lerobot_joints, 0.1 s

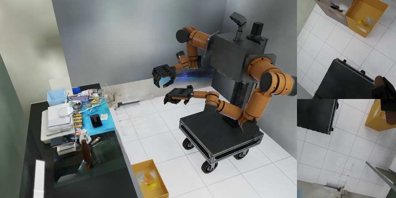R joints 95 -111 65 114 111 45 32, 552 -240 139, 15 7 -99, -88 46 -11, 34, tips -96 -77 145, -93 -110 148, -69 -127 146, -37 -91 42, -19 -109 35. L joints -102 -94 -85 105 -36 -44 -145, 526 25 121, -19 -1 -98, 94 -29 -18, 117, tips -95 58 161, -152 180 143, -129 203 139, -37 90 43, -18 109 36. Torso joints 448. Base. Head -15 42. Camera 1331 1188 1119, -35 -75 -56, -91 42 0
{"right_j1.pos": 95.1, "right_j2.pos": -111.4, "right_j3.pos": 64.7, "right_j4.pos": 114.5, "right_j5.pos": 110.8, "right_j6.pos": 44.9, "right_j7.pos": 32.2, "right_grip.pos": 23, "right_thumb_x.pos": -96.0, "right_thumb_y.pos": -77.4, "right_thumb_z.pos": 145.5, "right_index_x.pos": -92.9, "right_index_y.pos": -110.5, "right_index_z.pos": 148.1, "right_middle_x.pos": -68.6, "right_middle_y.pos": -127.3, "right_middle_z.pos": 146.3, "right_ring_x.pos": -37.4, "right_ring_y.pos": -90.5, "right_ring_z.pos": 42.4, "right_little_x.pos": -19.1, "right_little_y.pos": -109.2, "right_little_z.pos": 34.7, "left_j1.pos": -102.0, "left_j2.pos": -94.3, "left_j3.pos": -85.0, "left_j4.pos": 105.2, "left_j5.pos": -35.5, "left_j6.pos": -43.6, "left_j7.pos": -145.3, "left_grip.pos": 77, "left_thumb_x.pos": -95.0, "left_thumb_y.pos": 57.7, "left_thumb_z.pos": 161.1, "left_index_x.pos": -152.0, "left_index_y.pos": 180.4, "left_index_z.pos": 142.8, "left_middle_x.pos": -129.0, "left_middle_y.pos": 203.2, "left_middle_z.pos": 138.8, "left_ring_x.pos": -36.6, "left_ring_y.pos": 90.5, "left_ring_z.pos": 43.4, "left_little_x.pos": -17.9, "left_little_y.pos": 109.0, "left_little_z.pos": 36.0, "t1.pos": 448.0, "forward.pos": 0.0, "left.pos": 0.0, "turn_left.pos": 0.0, "pan.pos": -14.9, "tilt.pos": 41.9}

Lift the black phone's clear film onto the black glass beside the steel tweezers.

{"right_j1.pos": 95.1, "right_j2.pos": -111.4, "right_j3.pos": 64.7, "right_j4.pos": 114.5, "right_j5.pos": 110.8, "right_j6.pos": 44.9, "right_j7.pos": 32.2, "right_grip.pos": 22, "right_thumb_x.pos": -96.1, "right_thumb_y.pos": -76.6, "right_thumb_z.pos": 146.3, "right_index_x.pos": -93.0, "right_index_y.pos": -110.6, "right_index_z.pos": 147.9, "right_middle_x.pos": -68.9, "right_middle_y.pos": -127.3, "right_middle_z.pos": 145.7, "right_ring_x.pos": -37.6, "right_ring_y.pos": -90.7, "right_ring_z.pos": 42.3, "right_little_x.pos": -19.2, "right_little_y.pos": -109.3, "right_little_z.pos": 34.6, "left_j1.pos": -102.0, "left_j2.pos": -94.3, "left_j3.pos": -85.0, "left_j4.pos": 105.2, "left_j5.pos": -35.6, "left_j6.pos": -43.6, "left_j7.pos": -145.3, "left_grip.pos": 77, "left_thumb_x.pos": -94.7, "left_thumb_y.pos": 57.4, "left_thumb_z.pos": 161.2, "left_index_x.pos": -151.3, "left_index_y.pos": 179.7, "left_index_z.pos": 143.2, "left_middle_x.pos": -128.7, "left_middle_y.pos": 202.9, "left_middle_z.pos": 139.0, "left_ring_x.pos": -36.8, "left_ring_y.pos": 90.6, "left_ring_z.pos": 43.1, "left_little_x.pos": -18.0, "left_little_y.pos": 109.0, "left_little_z.pos": 35.6, "t1.pos": 448.0, "forward.pos": 7.9, "left.pos": -5.9, "turn_left.pos": 0.4, "pan.pos": -14.9, "tilt.pos": 41.8}
